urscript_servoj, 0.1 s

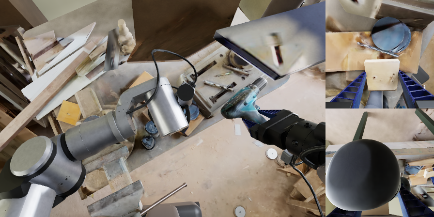R joints 17 -80 -14 -127 -74 48 95, 366 -333 114, 49 22 -84, -40 92 0, 57. L joints -77 14 -58 -73 58 86 63, 398 -83 36, 15 -14 -98, -69 -73 0, 70. Camera 237 -43 729, 28 -2 -96, -8 -100 0
servoj([0.3003, -1.3922, -0.2520, -2.2230, -1.2913, 0.8464, 1.6609]) # right
rq_move(114) # right
servoj([-1.3459, 0.2387, -1.0076, -1.2672, 1.0096, 1.5075, 1.0916]) # left
rq_move(82) # left

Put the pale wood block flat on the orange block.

rq_move(215) # right
servoj([-1.3657, 0.2384, -0.9966, -1.2612, 1.0196, 1.5198, 1.0929]) # left
rq_move(183) # left
